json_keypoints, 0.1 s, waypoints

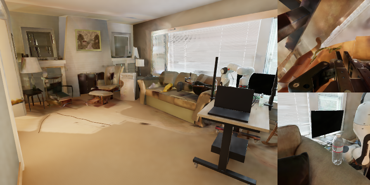R 293 176 -139, -15 -40 -90, 79 50 -36, 11. Camera -2720 -219 770, 77 60 -23, 61 -79 0
{"arm": {"points": [310.6, 225.1, -30.5, 280.4, 168.7, -133.3, 304.8, 184.3, -144.3]}}

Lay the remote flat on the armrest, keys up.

{"arm": {"points": [293.6, 227.0, -18.0, 263.3, 178.2, -124.1, 281.7, 194.1, -133.5]}}
